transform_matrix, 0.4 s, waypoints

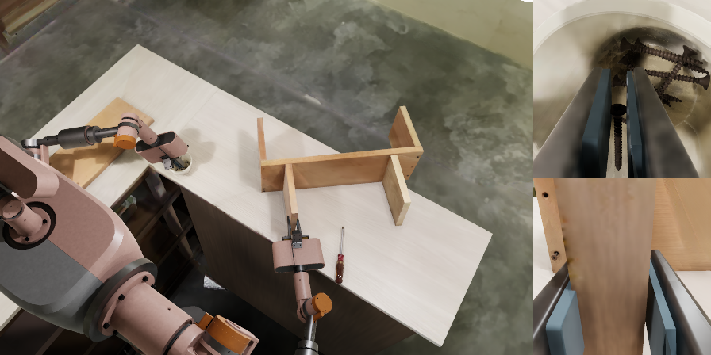R 490 -264 83, 76 64 -9, 64 -77 -1, 19. L 464 181 41, 22 -25 -94, -61 72 -34, 6. Camera -19 -521 1362, 40 28 -87, 57 -82 0
right matrix: 0.073 0.642 0.763 0.490 0.052 -0.767 0.640 -0.264 0.996 -0.007 -0.089 0.083; gripper: 0.019
left matrix: -0.762 -0.607 0.224 0.464 -0.647 0.719 -0.253 0.181 -0.008 -0.338 -0.941 0.041; gripper: 0.006

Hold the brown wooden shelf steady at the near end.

right gripper: 0.014
left matrix: -0.762 -0.608 0.224 0.464 -0.647 0.719 -0.253 0.181 -0.007 -0.338 -0.941 0.039; gripper: 0.004
